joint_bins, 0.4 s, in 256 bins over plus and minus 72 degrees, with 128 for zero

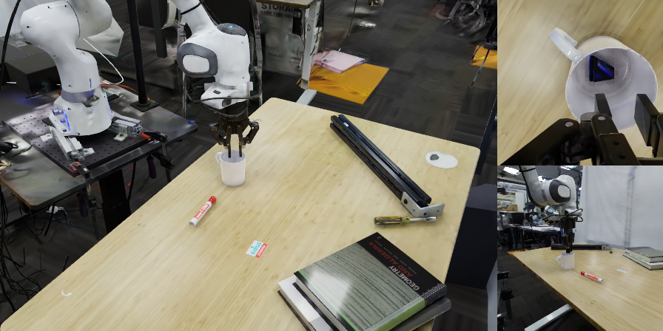R joints -1 18 18 -135 -13 153 69, 490 154 103, 1 0 -100, 69 72 1, 26. Camera 1253 -630 792, -56 61 -56, 74 67 0

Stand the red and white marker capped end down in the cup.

109 132 125 137 156 114 105 81
